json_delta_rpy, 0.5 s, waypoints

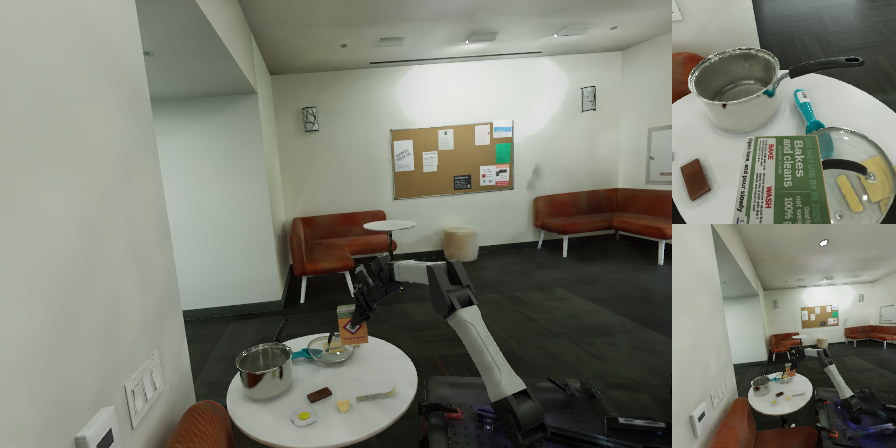R 408 -391 156, 87 13 -48, 11 -99 -7, 48. Camera 209 696 647, 21 -97 -14, -98 -20 -9

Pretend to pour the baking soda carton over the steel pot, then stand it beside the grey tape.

{"arm": {"position": {"x": 2.4, "y": -0.1, "z": 27.4}, "rotation": {"roll": -2.5, "pitch": -2.5, "yaw": 0.4}, "grip": 0.40}}
